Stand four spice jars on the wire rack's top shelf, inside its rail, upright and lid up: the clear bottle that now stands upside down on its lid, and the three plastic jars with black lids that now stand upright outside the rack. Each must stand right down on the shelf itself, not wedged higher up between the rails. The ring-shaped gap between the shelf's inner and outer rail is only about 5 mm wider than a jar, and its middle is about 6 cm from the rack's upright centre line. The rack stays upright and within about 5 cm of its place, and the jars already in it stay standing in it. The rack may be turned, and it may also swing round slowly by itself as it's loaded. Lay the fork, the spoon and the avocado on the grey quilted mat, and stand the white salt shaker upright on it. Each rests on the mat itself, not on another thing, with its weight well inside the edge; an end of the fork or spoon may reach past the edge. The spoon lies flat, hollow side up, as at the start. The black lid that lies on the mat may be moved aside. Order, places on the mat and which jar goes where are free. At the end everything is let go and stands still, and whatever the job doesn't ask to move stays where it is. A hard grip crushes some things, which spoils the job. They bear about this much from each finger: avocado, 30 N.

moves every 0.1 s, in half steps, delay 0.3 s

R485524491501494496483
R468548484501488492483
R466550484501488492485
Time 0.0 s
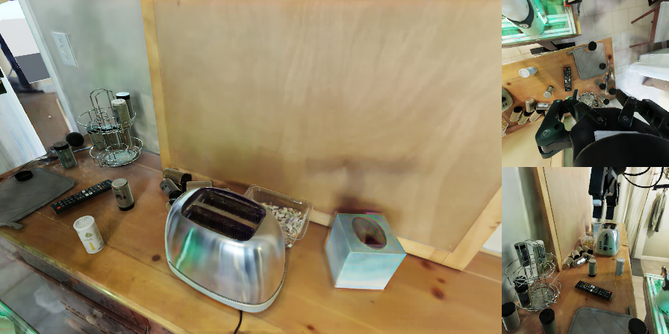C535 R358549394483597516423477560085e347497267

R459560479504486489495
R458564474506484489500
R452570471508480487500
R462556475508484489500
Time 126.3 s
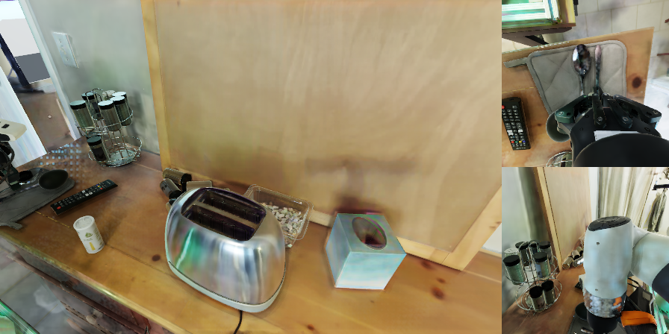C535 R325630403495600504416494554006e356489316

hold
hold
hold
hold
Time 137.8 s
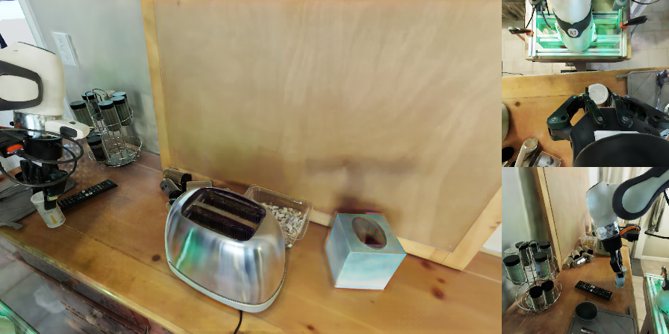C535 R377610365486594470410501544041e360490284

R411484541497488504490
R409486545497488504490
R398486549497486504490
R411488543497490504490
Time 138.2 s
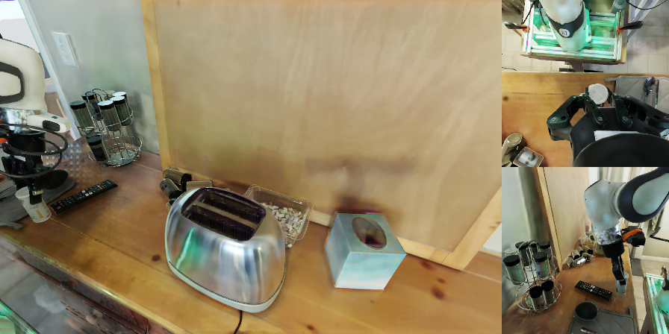C535 R366610369489595469407501536041e360489286

R407490542497488504490
R408490540497488504490
R406490540497488504490
R410488539497490504490
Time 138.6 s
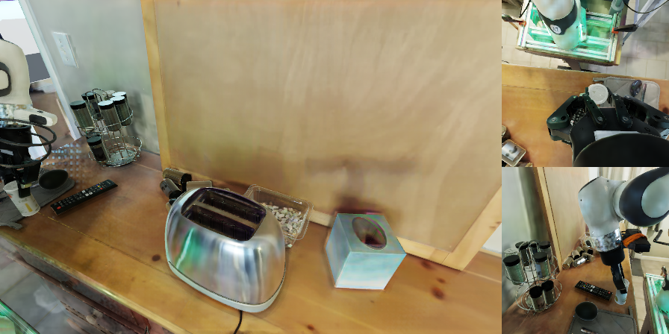C535 R355610375492594468404501528041e360488291

R430488528497494504490
R443498522
R454508518497500504490
R457512515
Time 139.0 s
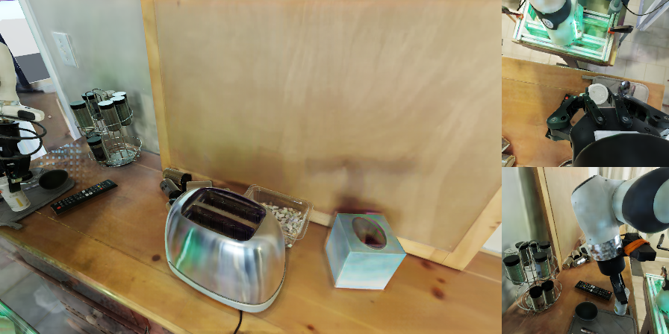C535 R346610379495594468402502521041e360488296

R457512513497500504490
R457508511
R462500509
R464500508
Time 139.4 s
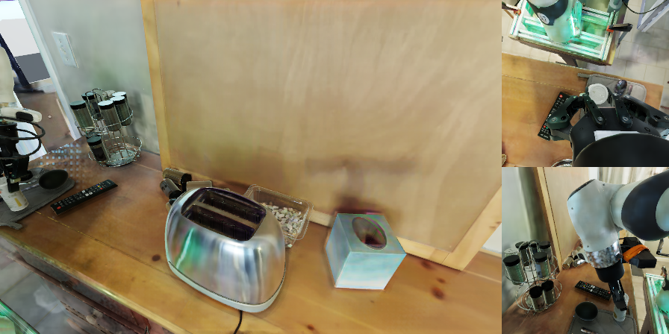C535 R344613380495594467402502520041e359488300

R468500509
R468502507
R469502505
R471498505
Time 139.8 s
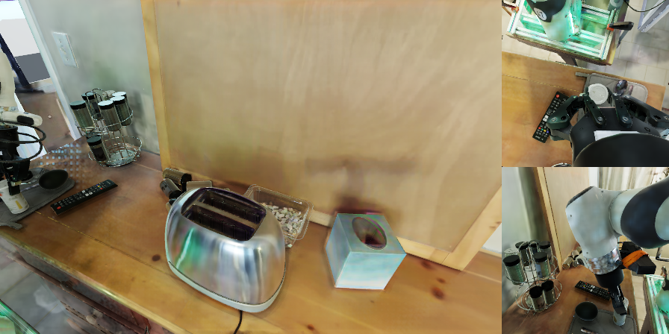C535 R343615381495594467402502519041e359488302

R471498505
R471498505
R471498505
R471498505
R471498505
R477498502
R486498500
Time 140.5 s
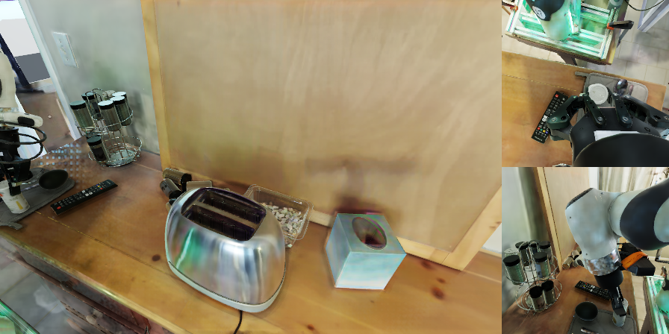C535 R342616381494594467402501520041e359488303

R494498499
hold
hold
hold
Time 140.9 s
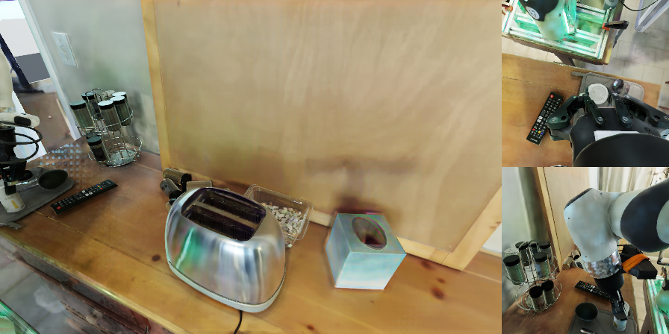C535 R339616382493594467402500521041e359488304

R501498496500500500520
R501498496500498500520
R501498496500498500520
R505498497500498500514
R506496499500500500505
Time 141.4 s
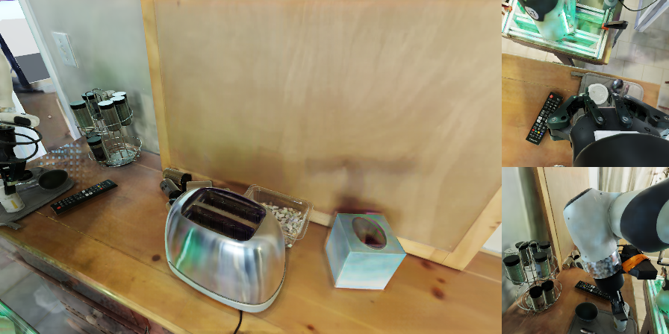C535 R339616382493594467402500521046e359488304

R506496499
R506496499
R506496499
R506496499
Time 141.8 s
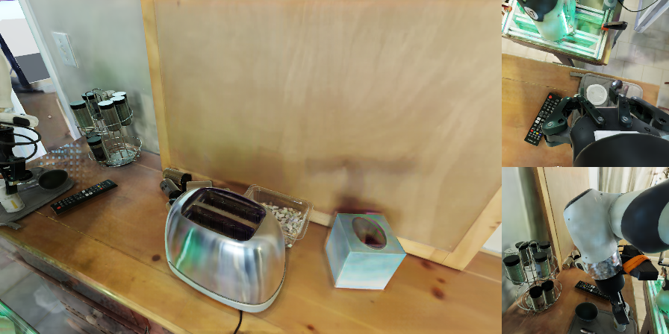C535 R339616382493594467402500521061e359488303

R506496499
R506496499
R506496499
R506466499
R504438499
R509400506507500497526
R514376515515502495526
R528380525528508489524
R541394532537512484515
R551408533542514479506
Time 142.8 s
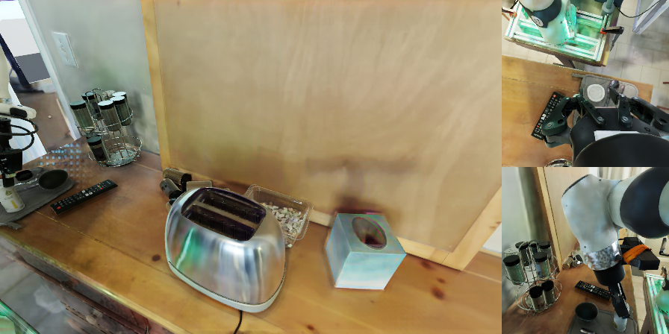C535 R339605383493594468402499521072e359488297

R555420532545516477500
R557428534549518478500
R558432539551518477500
R558434541551518477500
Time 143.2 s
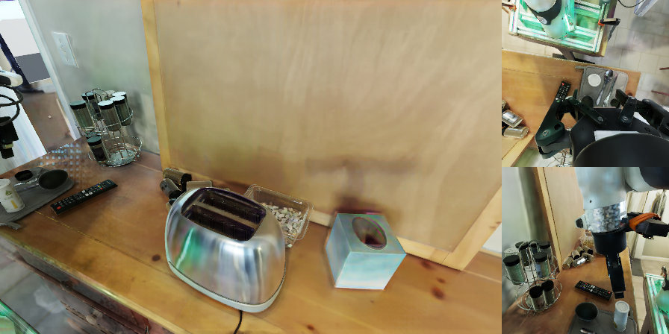C535 R345587389497599489404500528087e358491281

R558434541551518477500
R555434542551518477500
R553434544551516477500
R550440539547516478500
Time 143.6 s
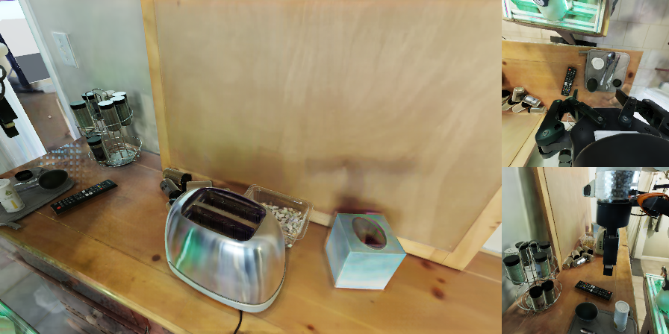C535 R351576395504599510407500536087e356495270

R545448534542514479500
R532470524529510483500
R522490516519506487500
R512502510510504490500
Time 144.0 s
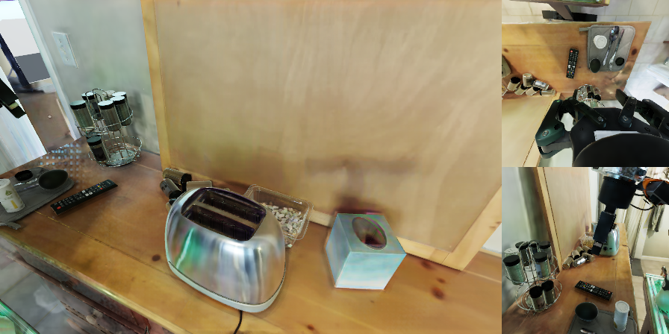C535 R358564401514594532410499543087e353500260

R510506512508502491500
R508508512505502493500
R508508512505502493500
R505506509503500494500
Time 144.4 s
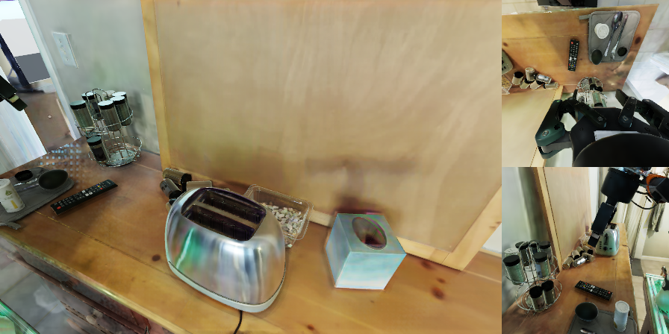C535 R359562401517592536411499545087e351502257

R503504507
R501502504
hold
hold
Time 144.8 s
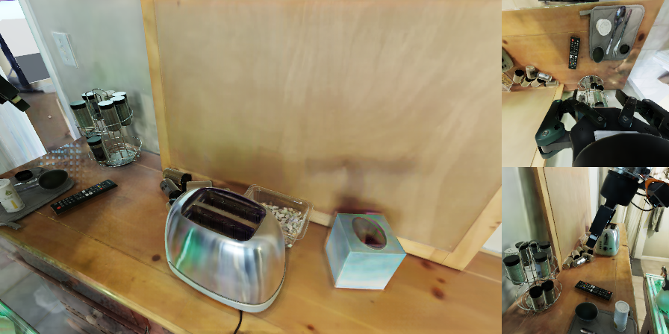C535 R360563402519591538411500545087e351502257

hold
hold
hold
hold
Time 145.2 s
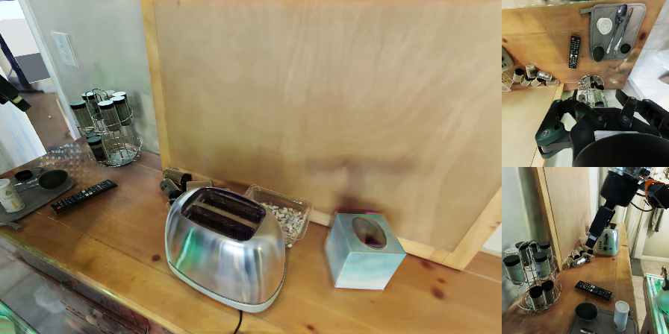C535 R360563402519590538411500545087e350502257

hold
hold
hold
hold
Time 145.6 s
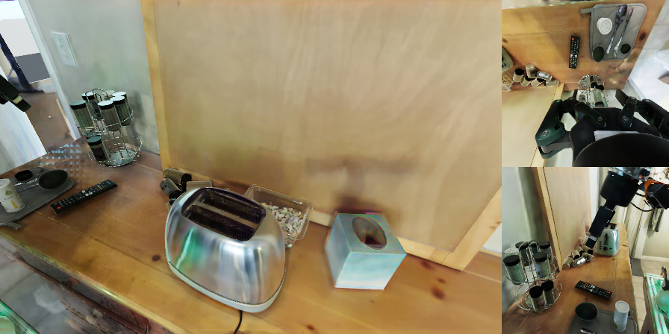C535 R360563402519591538411500545087e351502257

hold
hold
hold
hold
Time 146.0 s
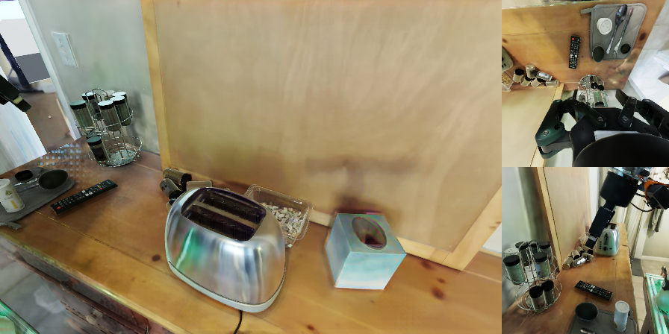C535 R360563402519591538411500545087e351502258

done
